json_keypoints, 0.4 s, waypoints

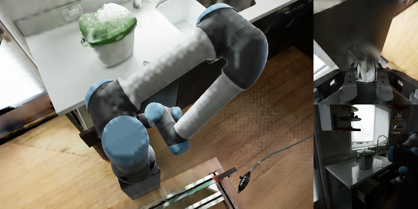R 258 -25 -77, 42 77 -48, -67 -9 -73, 26. Camera -204 0 849, 47 -20 -86, -41 -91 -1
{"arm": {"points": [207.4, -117.7, -19.8, 273.4, -23.2, -60.2, 242.5, -27.3, -94.1]}}

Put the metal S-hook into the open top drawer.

{"arm": {"points": [187.5, -122.7, -2.2, 253.1, -28.1, -43.3, 222.0, -32.5, -77.1]}}
